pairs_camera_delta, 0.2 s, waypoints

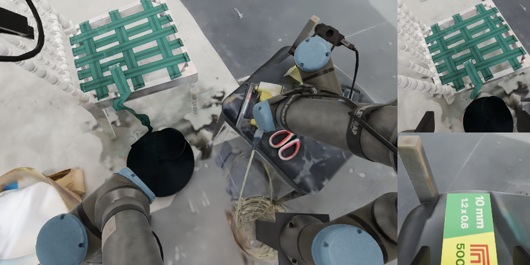R 389 -245 797, 43 -21 88, 75 62 -22, 88. L -348 -182 415, 2 -17 99, 100 4 -2, 88. Camera 759, -2 -33 -95

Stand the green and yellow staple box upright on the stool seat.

R: position x=+2 y=-1 z=+4 rotation rx=-0.2 ry=+0.1 rz=+0.1
